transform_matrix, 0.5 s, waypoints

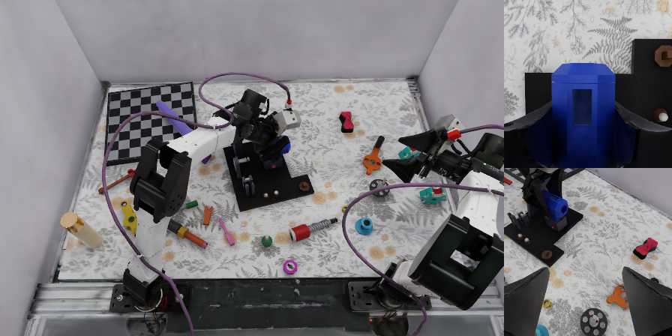R 302 -319 234, 63 77 -9, 77 -63 0, 79. L 411 -31 90, 21 -68 -70, -96 -27 -2, 52. Camera -181 24 963, 51 2 -86, 0 -100 -2
right matrix: 0.056 0.775 0.630 0.302 0.069 -0.633 0.771 -0.319 0.996 0.000 -0.089 0.234; gripper: 0.079
left matrix: 0.172 -0.963 0.207 0.411 -0.682 -0.268 -0.681 -0.031 0.711 -0.024 -0.703 0.090; gripper: 0.052

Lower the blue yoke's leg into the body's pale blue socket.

right matrix: 0.056 0.774 0.631 0.302 0.069 -0.634 0.771 -0.319 0.996 0.000 -0.089 0.233
left matrix: 0.178 -0.963 0.200 0.411 -0.688 -0.267 -0.675 -0.027 0.704 -0.018 -0.710 0.080; gripper: 0.038
